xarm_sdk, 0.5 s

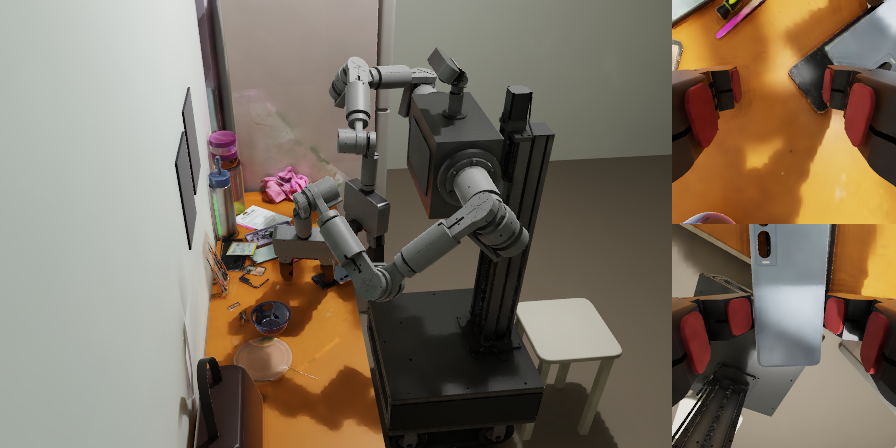R 251 -11 22, 5 -1 -100, 46 -89 3, 58. L 425 35 33, -5 -45 -89, -98 20 -5, 106. Camera 493 1561 1273, -8 -82 -56, -99 10 0
right.set_servo_cartesian([250.5, -10.6, 21.6, 178.1, -2.2, 27.2])
right.set_gripper_position(468)
left.set_servo_cartesian([425.2, 35.0, 33.1, -177.0, -27.0, -102.9])
left.set_gripper_position(850)

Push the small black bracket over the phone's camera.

right.set_gripper_position(384)
left.set_servo_cartesian([422.8, 41.7, 41.3, -177.1, -27.1, -103.2])
left.set_gripper_position(848)
